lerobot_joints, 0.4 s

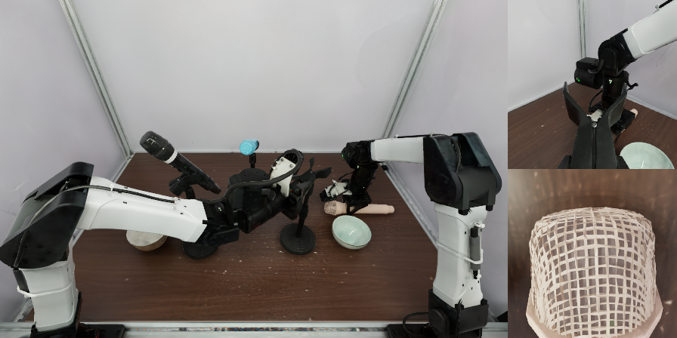R joints 11 120 87 -56 -3 -80, 384 -319 24, 0 5 -100, 100 1 0, 34. L joints -69 109 73 32 -21 -1, 258 -113 256, 66 -75 -8, -75 -66 0, 29. Camera -172 6 645, 78 0 -63, 0 -100 0
{"right_j1.pos": 11.0, "right_j2.pos": 120.4, "right_j3.pos": 87.0, "right_j4.pos": -56.4, "right_j5.pos": -3.4, "right_j6.pos": -79.7, "right_grip.pos": 36, "left_j1.pos": -69.4, "left_j2.pos": 109.3, "left_j3.pos": 73.0, "left_j4.pos": 32.1, "left_j5.pos": -20.7, "left_j6.pos": -1.2, "left_grip.pos": 31}

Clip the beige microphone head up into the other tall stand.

{"right_j1.pos": 10.9, "right_j2.pos": 118.6, "right_j3.pos": 90.8, "right_j4.pos": -61.9, "right_j5.pos": -3.4, "right_j6.pos": -79.8, "right_grip.pos": 0, "left_j1.pos": -69.5, "left_j2.pos": 108.3, "left_j3.pos": 71.9, "left_j4.pos": 32.0, "left_j5.pos": -20.8, "left_j6.pos": -1.2, "left_grip.pos": 0}
